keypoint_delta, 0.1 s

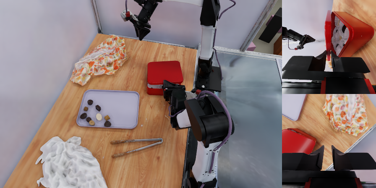R -17 624 794, -51 82 -26, -45 0 89, 28. L 125 722 546, 4 19 98, 8 98 -19, 14. Camera 817, -1 83 55, 100 1 0

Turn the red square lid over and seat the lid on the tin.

R500500500502500496498500504 L502500499501484503504511497
